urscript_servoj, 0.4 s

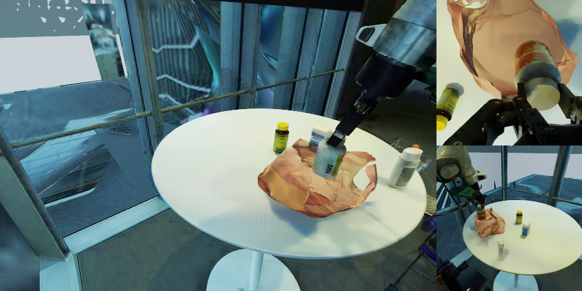R joints -29 -18 46 -146 25 149 -22, 491 142 197, 31 12 -94, -34 94 1, 40. Camera 281 567 404, 75 -45 -48, -53 -85 -2
servoj([-0.5038, -0.3057, 0.7991, -2.5489, 0.4341, 2.5939, -0.3763])
rq_move(137)

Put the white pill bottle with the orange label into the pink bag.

servoj([-0.6331, -0.0649, 0.9277, -2.6098, 0.1738, 2.8658, -0.2022])
rq_move(253)
